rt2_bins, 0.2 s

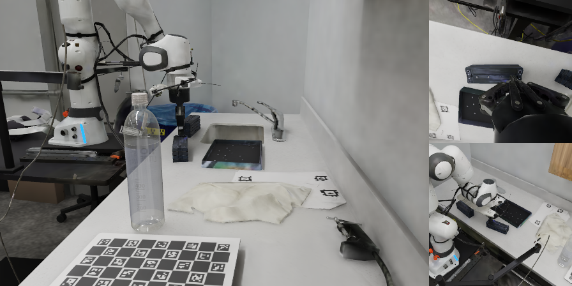R 379 -51 72, 0 0 -100, -19 98 0, 5. Camera 635 -1264 387, -10 95 -28, 99 11 -1

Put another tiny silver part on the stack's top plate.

0 128 128 128 128 128 128 255
